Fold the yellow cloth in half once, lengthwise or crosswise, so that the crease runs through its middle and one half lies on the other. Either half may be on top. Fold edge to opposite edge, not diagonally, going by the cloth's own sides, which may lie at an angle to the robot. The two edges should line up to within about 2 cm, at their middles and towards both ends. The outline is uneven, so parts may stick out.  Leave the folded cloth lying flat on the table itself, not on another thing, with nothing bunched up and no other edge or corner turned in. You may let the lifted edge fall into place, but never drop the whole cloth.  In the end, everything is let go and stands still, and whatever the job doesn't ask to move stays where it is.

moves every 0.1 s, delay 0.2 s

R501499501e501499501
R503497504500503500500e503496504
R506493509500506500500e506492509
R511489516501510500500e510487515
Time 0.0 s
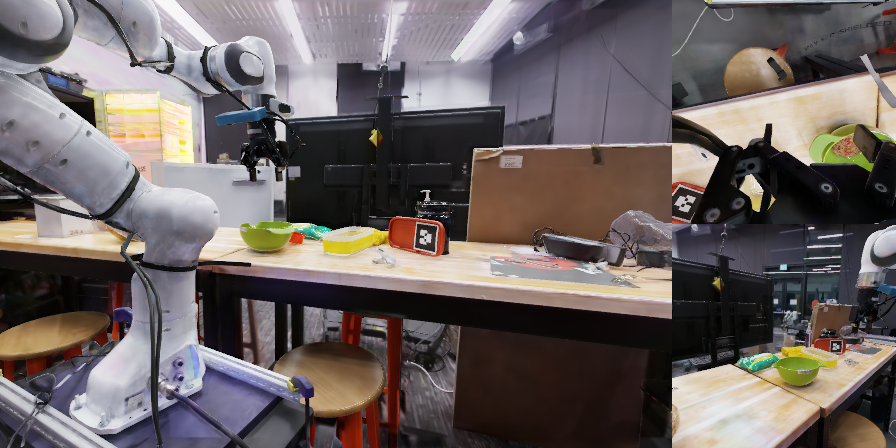C508 R453504462504600507412500548088e394455354

R516483524501515501500e515481522
R522479531501518501500e520476530
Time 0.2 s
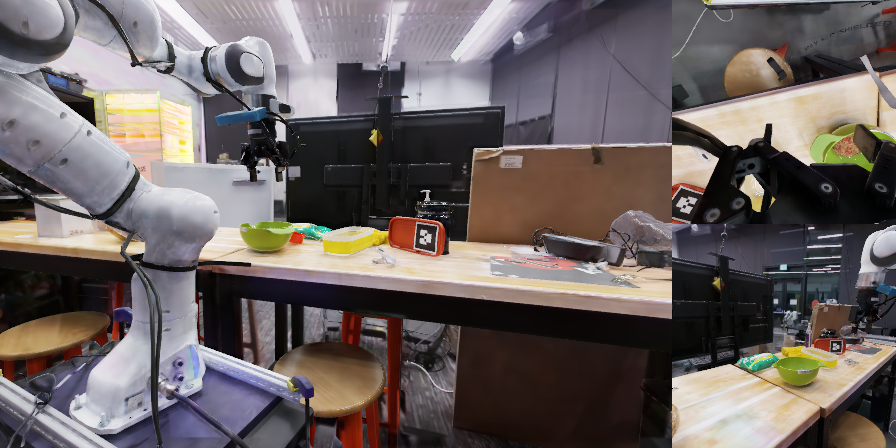C508 R454504463504600507414500551088e395454355

R527477537501522501500e525472538
R532476543500525501500e529470545
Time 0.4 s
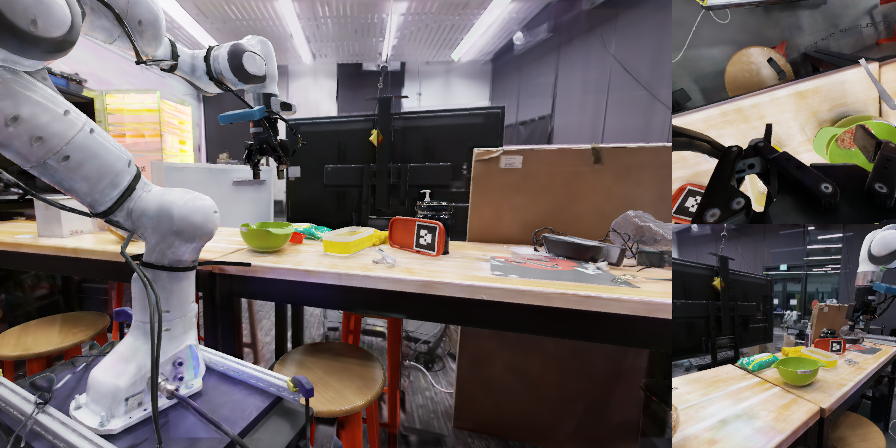C508 R456502466504600508418499557088e396452357

R536477549500528501500e533470551
R540478554500530501500e536471557
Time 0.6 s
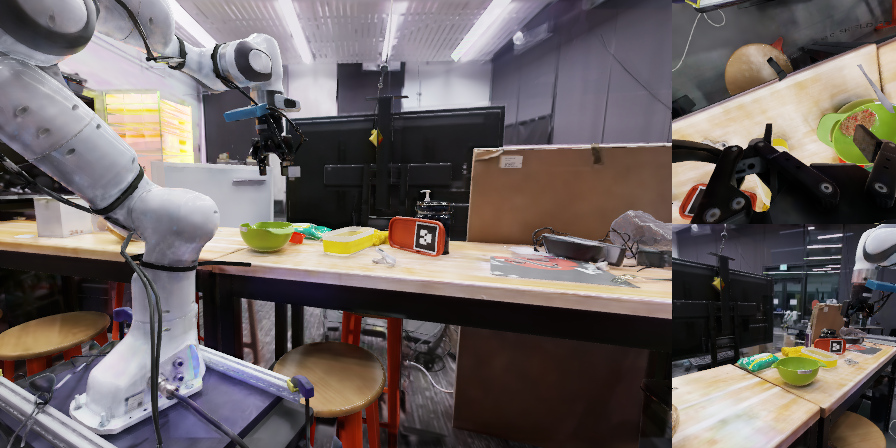C508 R459499472504600508425498566088e399448362

R543480559500532501500e539473563
R546483563500534501500e542476567
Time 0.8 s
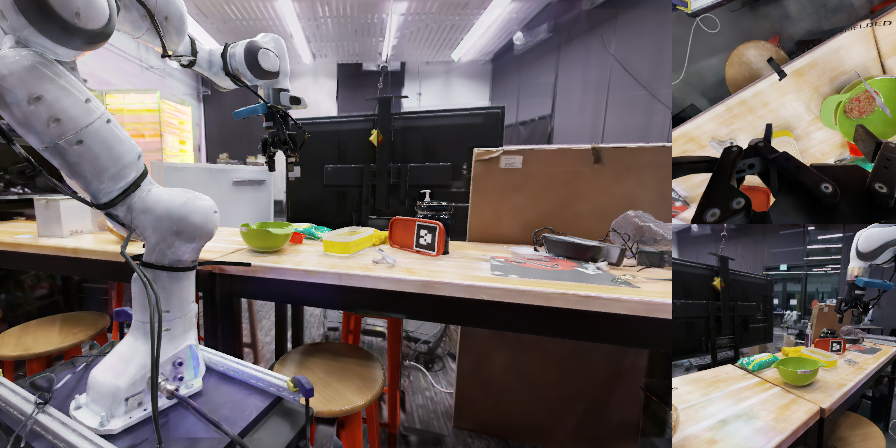C508 R464496478505600509436496576088e403444368

R549487567500535500500e544480571
R551491570500537500500e545486575
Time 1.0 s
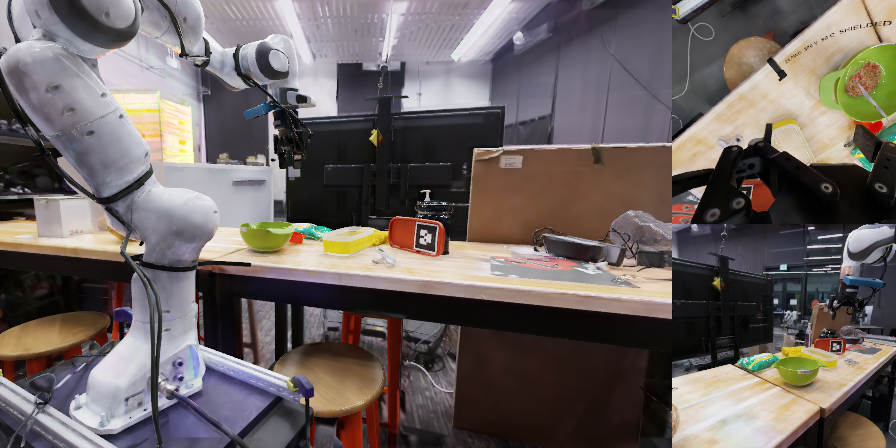C508 R469494486505599509449495586088e407441376

R552496572500537499500e544491578
R552501574500538499500e544497580
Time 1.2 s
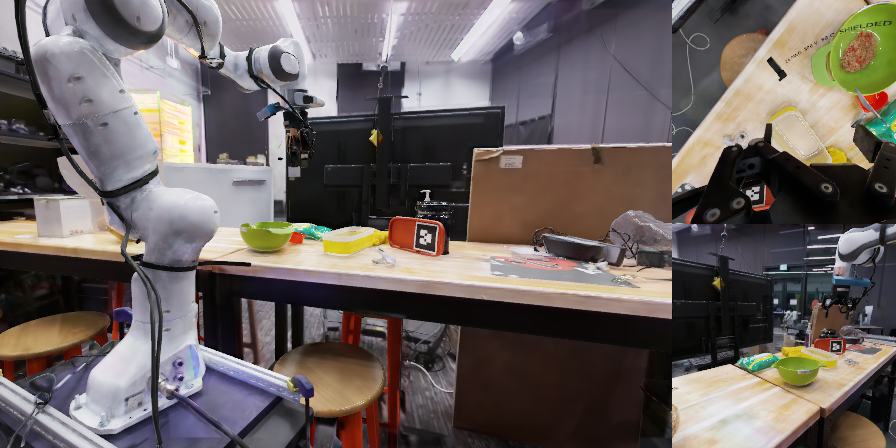C508 R476493495506599509465494594088e412439385

R552506574501538498500e543504580
R551510573501538498500e541510579
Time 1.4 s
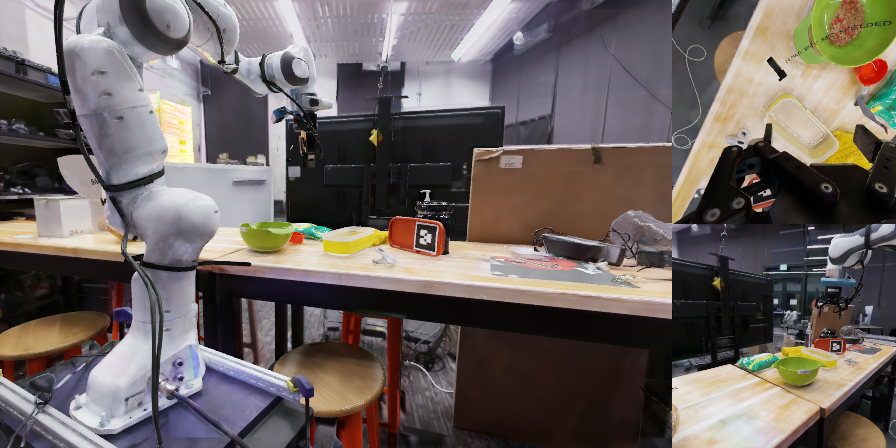C508 R482493505507599508483494598088e418438395

R550514571501537497500e539516577
R548518569502536497500e537521575
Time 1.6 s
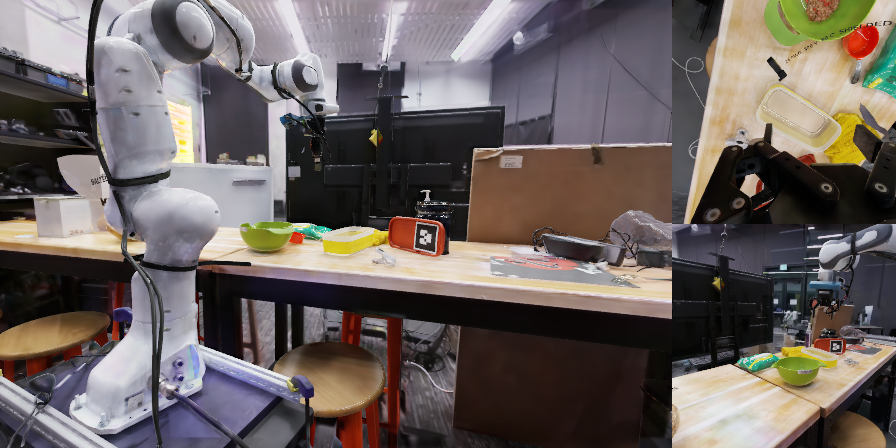C508 R489496515509599507502493600088e423438406

R546521566502535497500e534525571
R543523563503533496500e531529567
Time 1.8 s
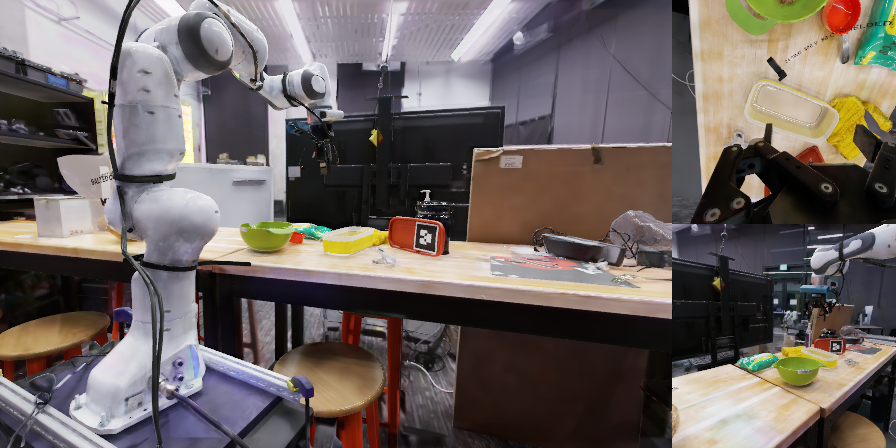C508 R495499524511599506520492598088e428440415

R540524558503531495500e528532563
R536524554503529495500e524533557
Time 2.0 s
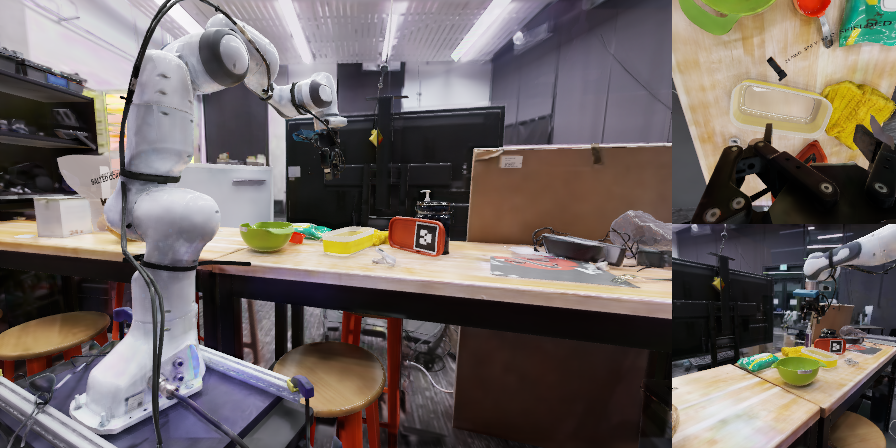C508 R501503533512599505536490593088e432443424

R532523548502526495500e521533552
R528521543502523495500e519532546
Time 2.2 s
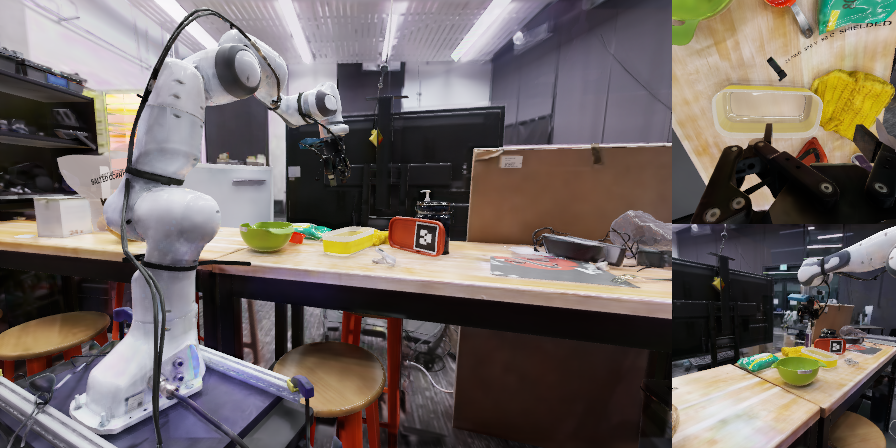C508 R505508540515599505549489586088e436447432

R525519537502520495500e516530539
R521515531502517496500e512527532
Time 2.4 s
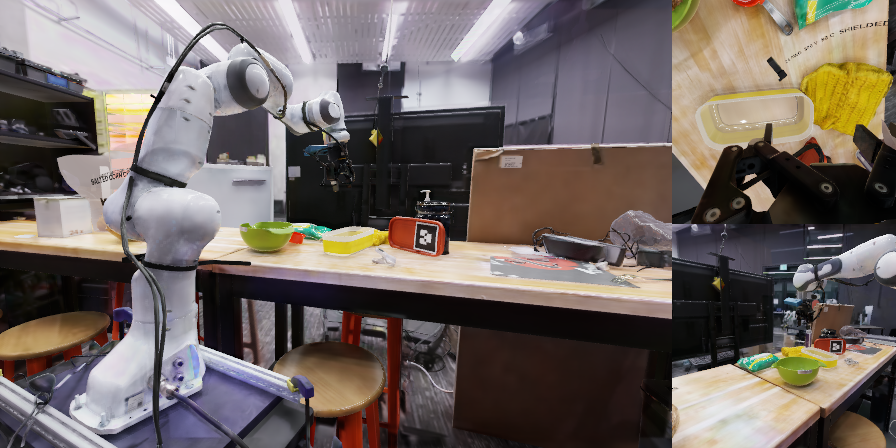C508 R509513546516599504559487580088e438451438

R517510525502514496500e509522525
R513504518502510497500e506516518
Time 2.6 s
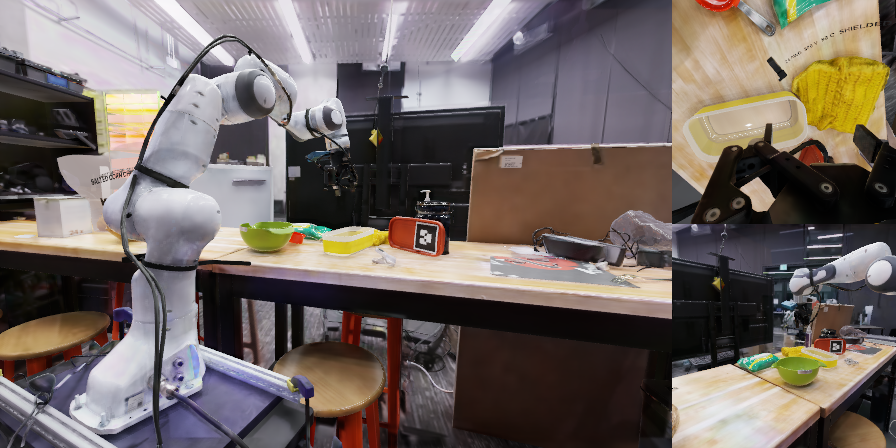C508 R511517550518598503565486575088e440455443

R509499512501506497500e503510511
R506496507501504497500
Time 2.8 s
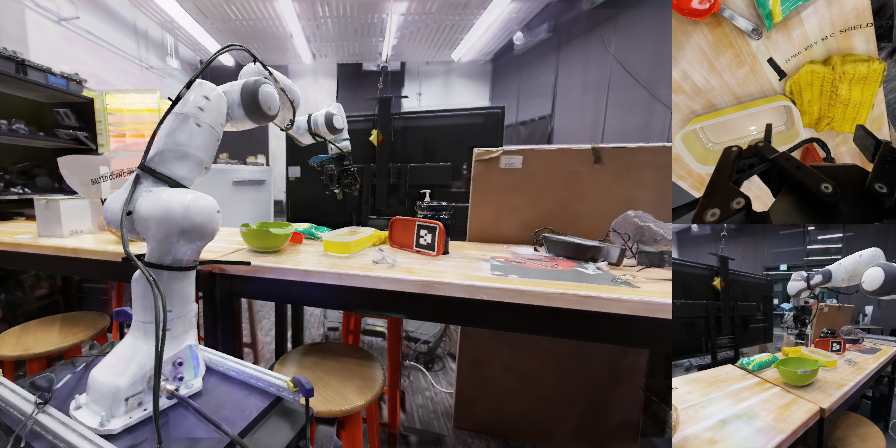C508 R513519553519598503569485571088e442457446

R504494504501503498500
R504494503
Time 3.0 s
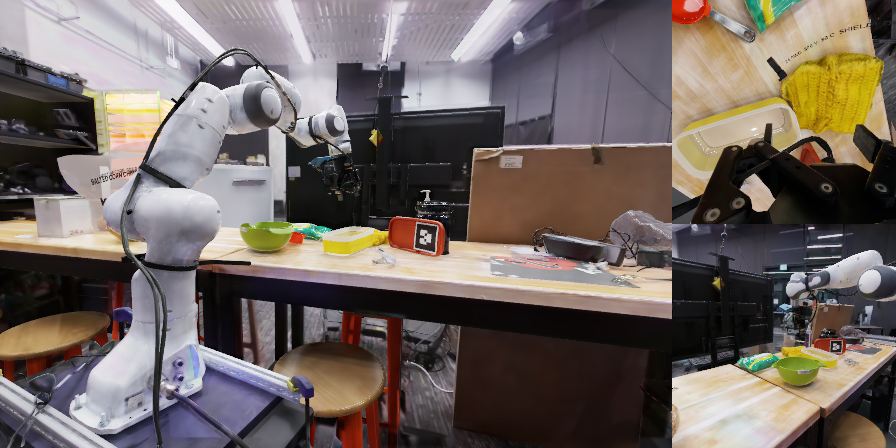C508 R514519554519598503570484570088e442458447

R504495502
R503496502
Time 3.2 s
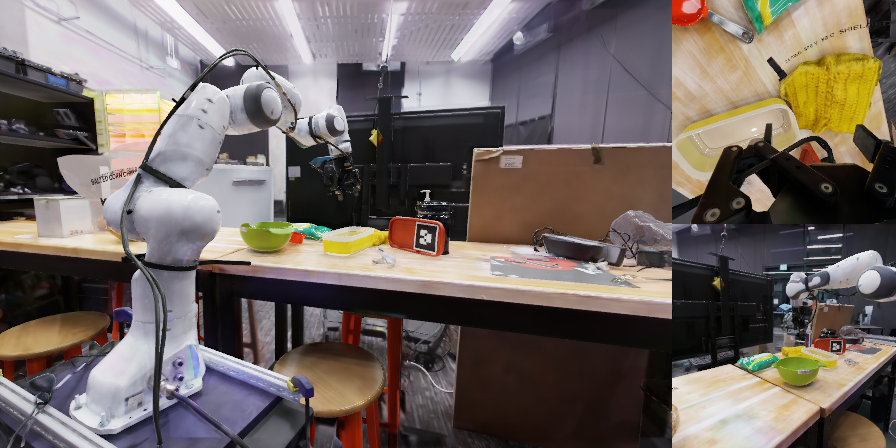C508 R514519554519598503570484569088e442458447

R503497502
R502498502
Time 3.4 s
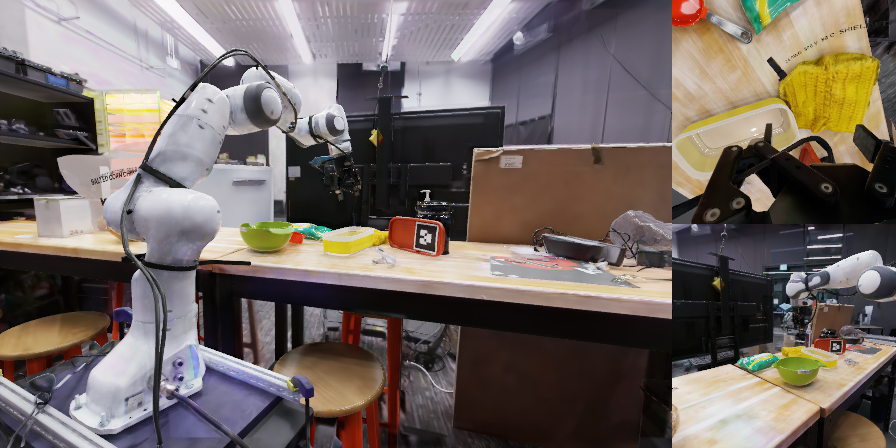C508 R514518555520598504571483569088e442458447

hold
hold
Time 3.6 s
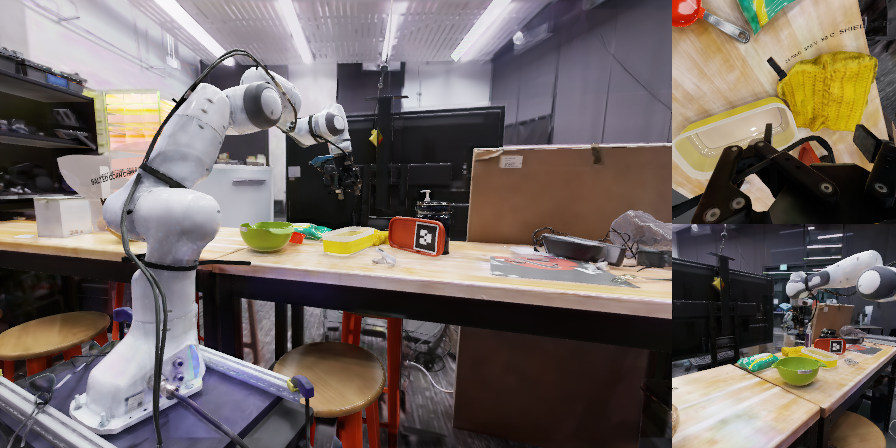C508 R514518555520598504571483568088e442459447

hold
R499500498
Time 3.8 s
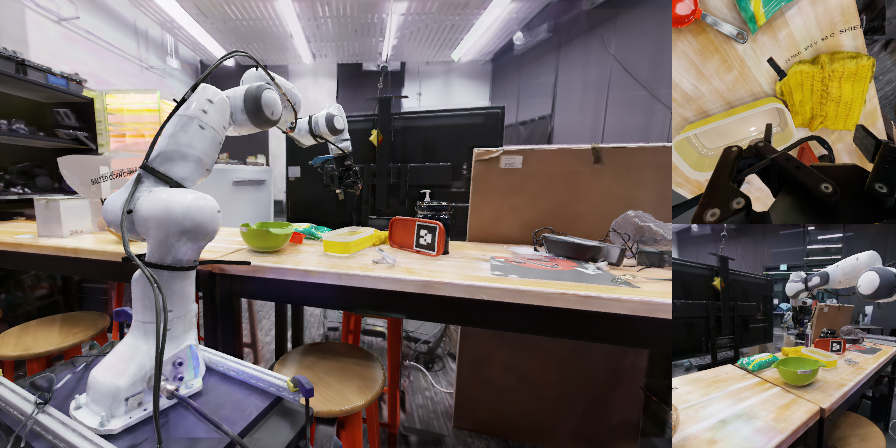C508 R515518555521598504571482568088e442459448

R499500498
R499500498
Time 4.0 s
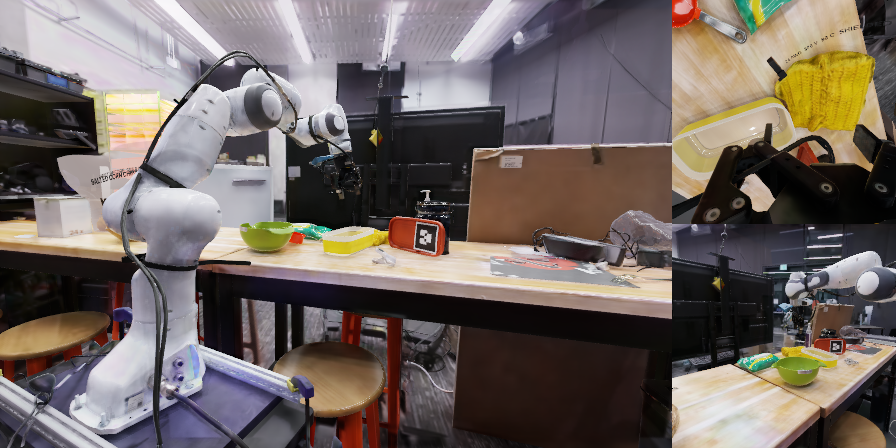C508 R515518555521598504571482568088e442459448

R499500498
R499500498
R499500498
R499499498
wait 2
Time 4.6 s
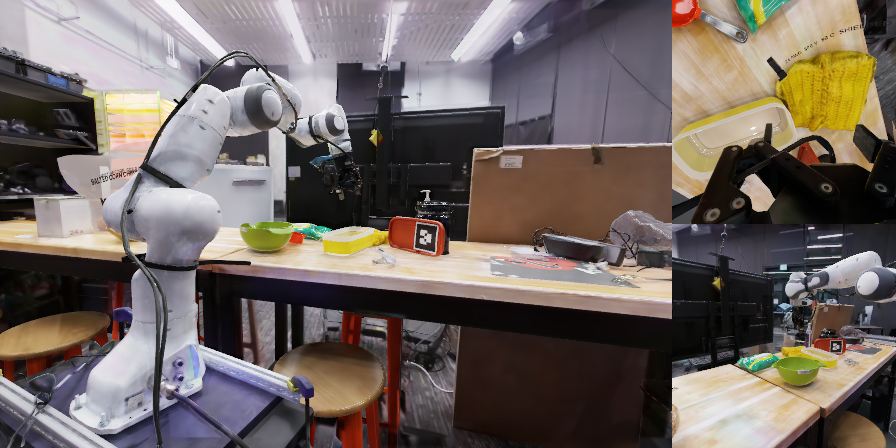C508 R515518555521598503571483568088e442459448

R496514499498502499460
R493529500496505498460
R491538500495507498460
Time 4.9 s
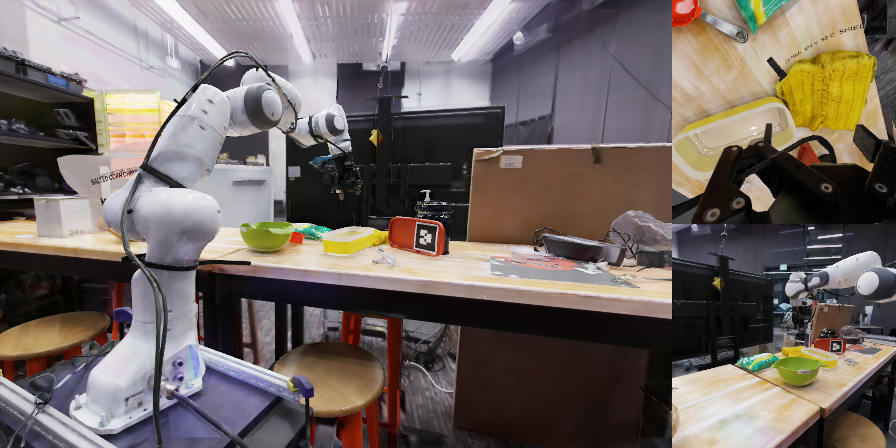C508 R515518555521598503571483568085e442459448

R490547501495508498469
R491550501495509498478
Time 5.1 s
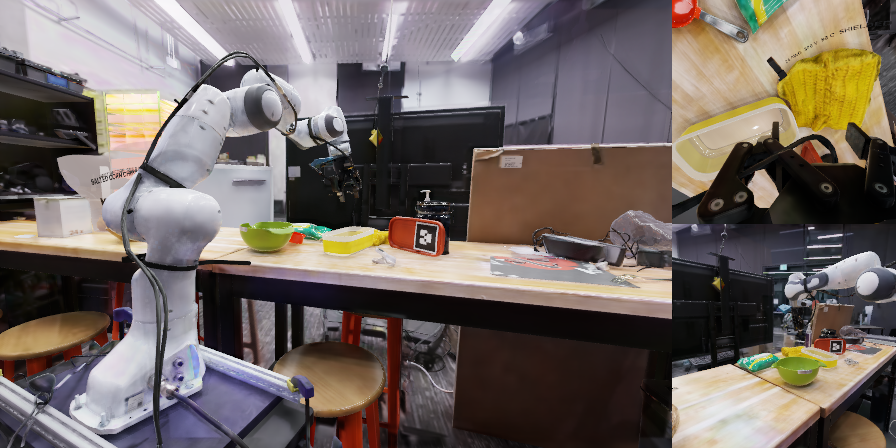C508 R513522555522598500573484566065e442460449

R493547501496509498489
R495548501497508497500
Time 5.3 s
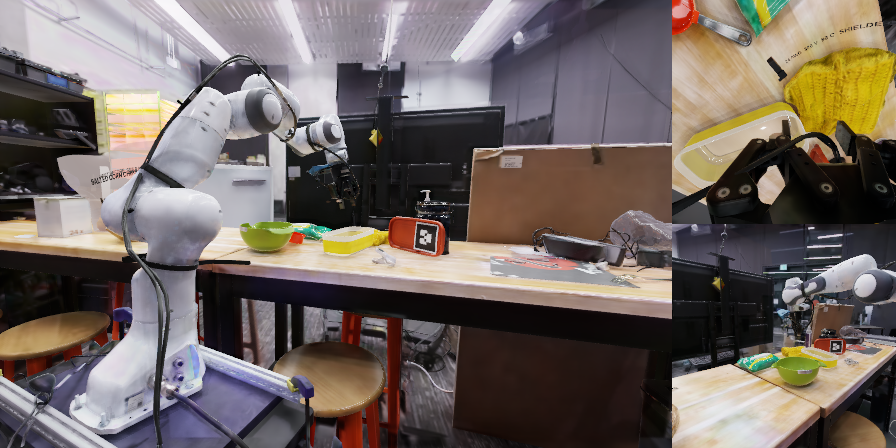C508 R511529555522597495576486563045e441462451

R498549501498506497500
R499540501499504498500
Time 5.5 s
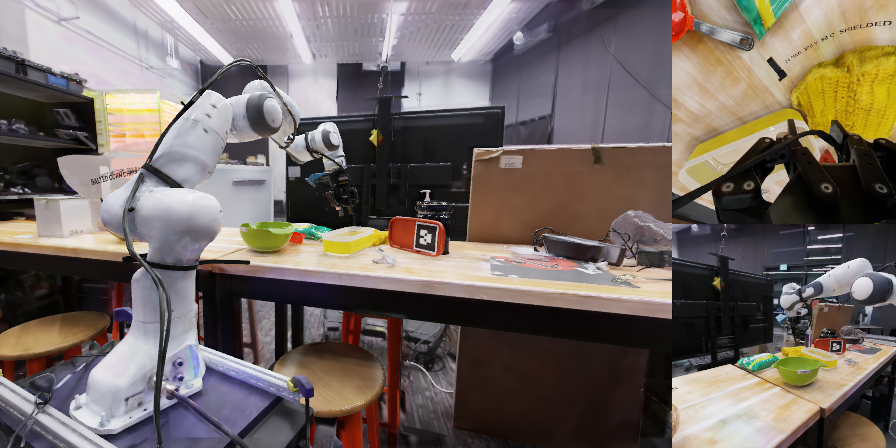C508 R510536554522597491579487560044e441463453

R502538500
R503534499
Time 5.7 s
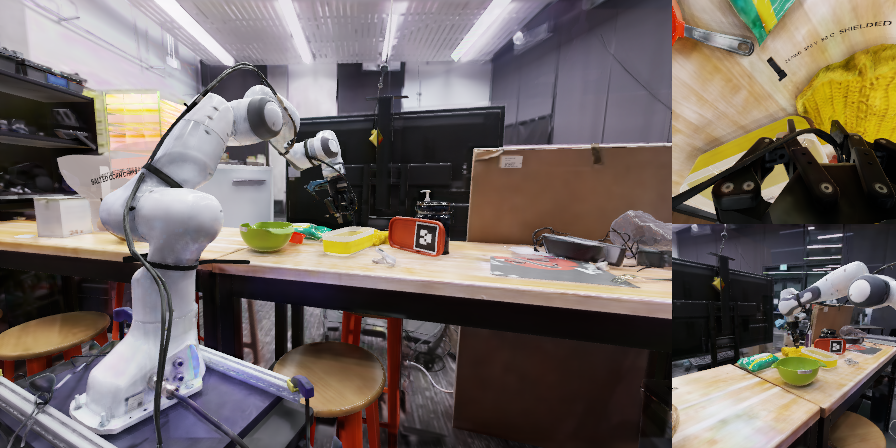C508 R510543554523597488581488558044e441465455

R504532498
R503524499
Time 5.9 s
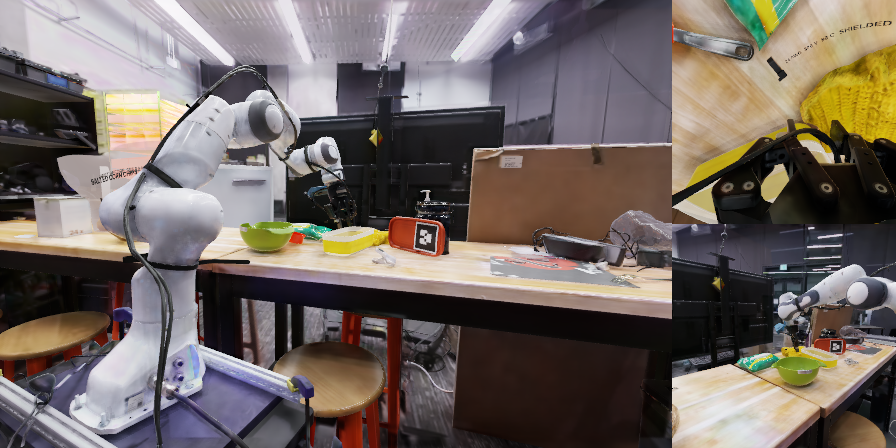C508 R510548554523596487581488557044e441466456

R502521499
R502518500
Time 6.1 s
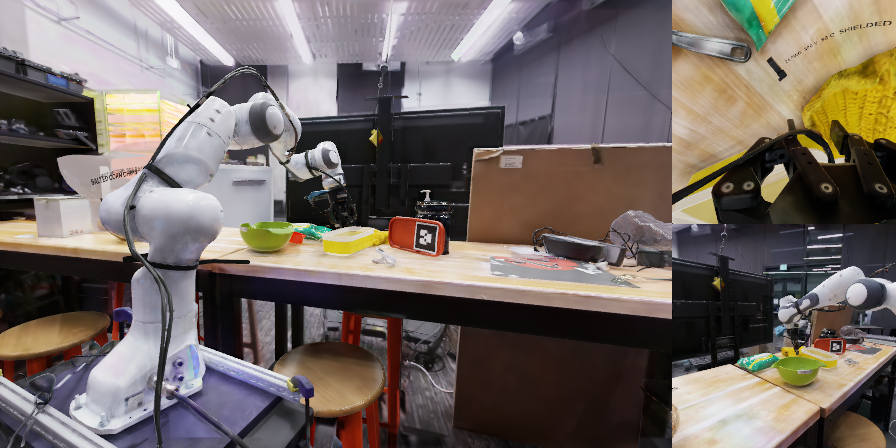C508 R510552553523596487581488557044e441467456

R502517500
R502516500
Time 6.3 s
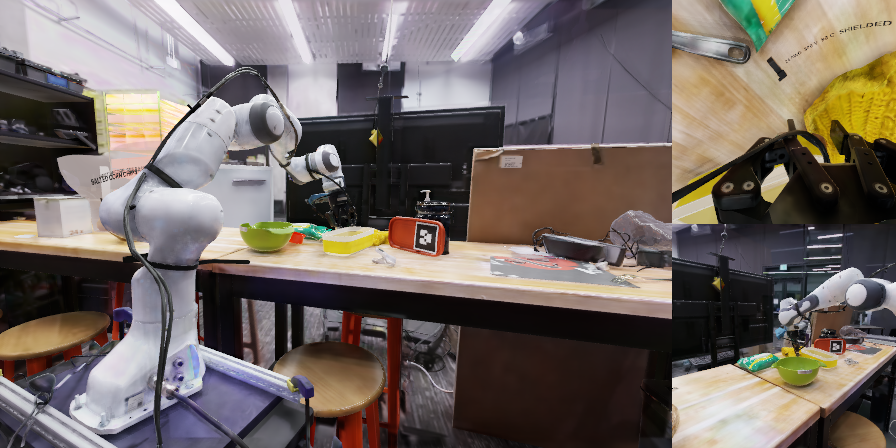C508 R510554553523596487581488557044e441467456

R502516500
R502515500
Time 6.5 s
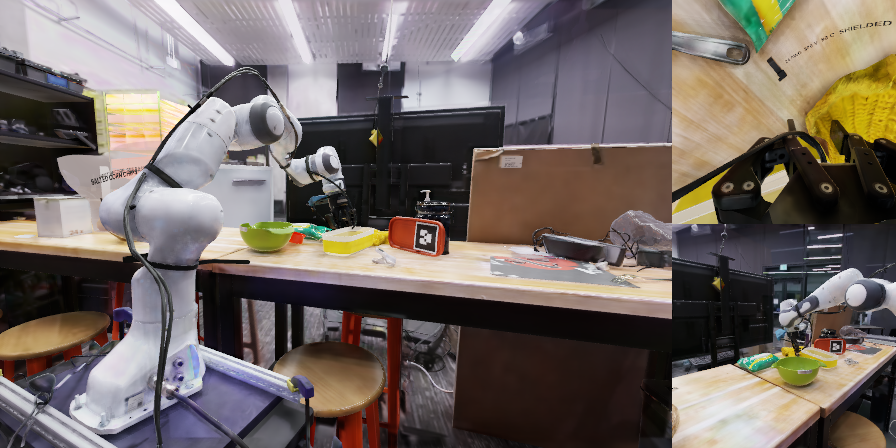C508 R511555553523596487581488557044e441467456

R502514500
R502515500
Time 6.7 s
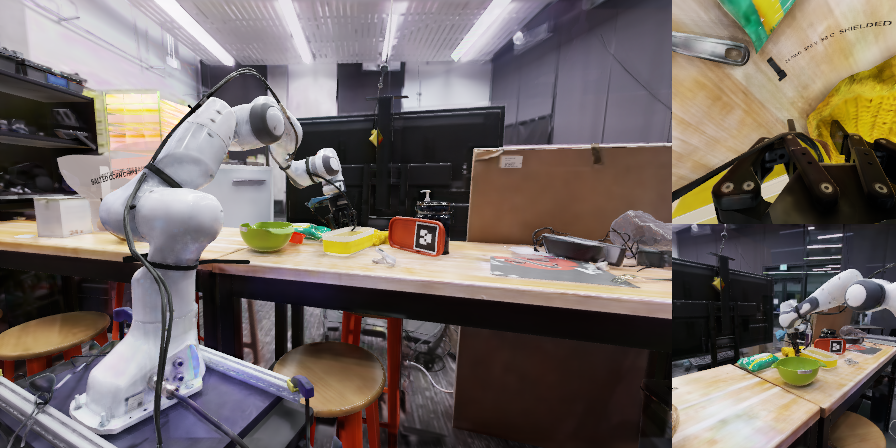C508 R511556553523596487581488557044e442467456

R502515499
R502516499
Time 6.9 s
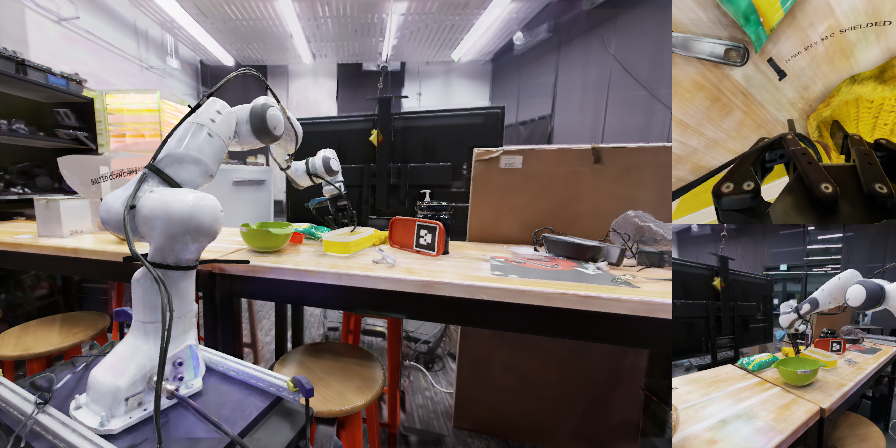C508 R511557553524596487581488557044e442467456

R502515499
R502514499
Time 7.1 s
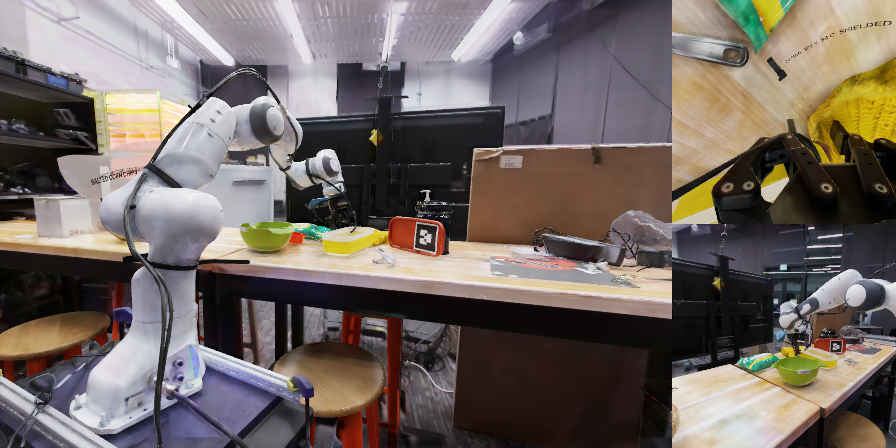C508 R511557553524596487581488557044e442467456

R501514499
R501513499
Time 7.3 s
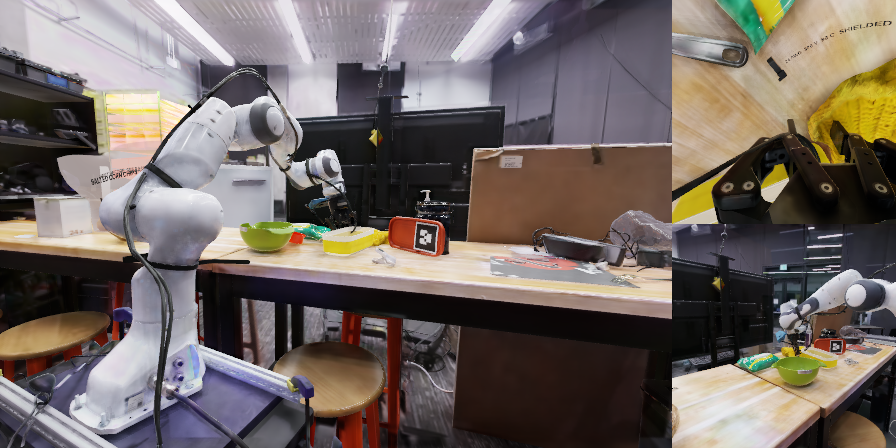C508 R511557553524596487581487557044e442467456

R501512499
R500509498
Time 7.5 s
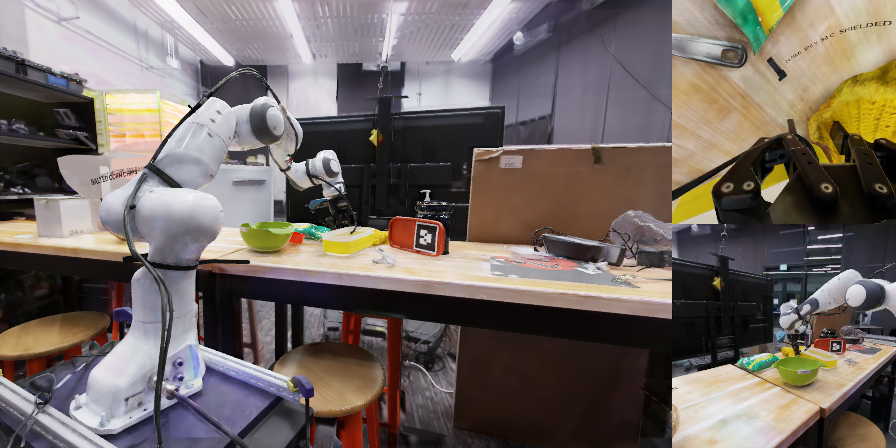C508 R511558553524596488581487557044e442467456

R500508498
R500507498
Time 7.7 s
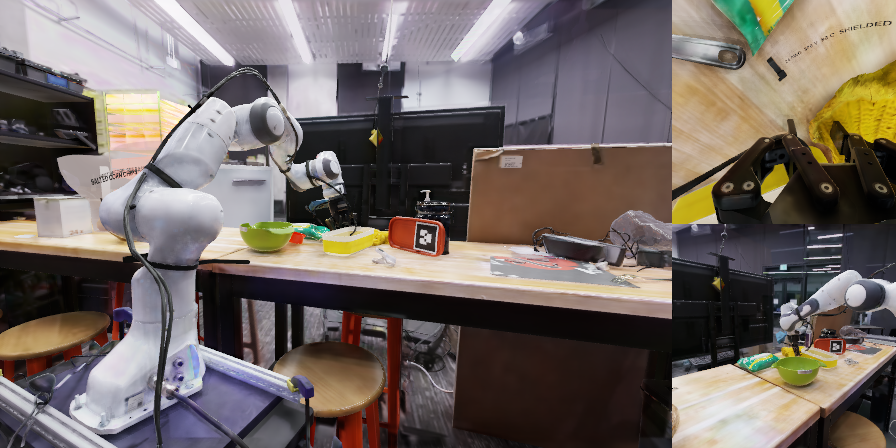C508 R511559553524596488581486557044e442467456

R500507498
R500507498
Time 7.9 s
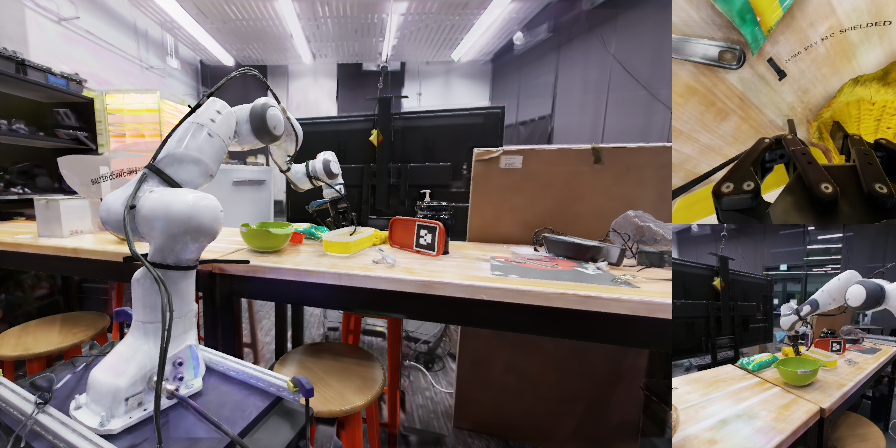C508 R511559553524596489581486557044e442467456

R500507498
R500507498
R500507498
R500507498
R500507498
R500507498
R500507498501500500460
R500507498501500500460
R499507497501500501460
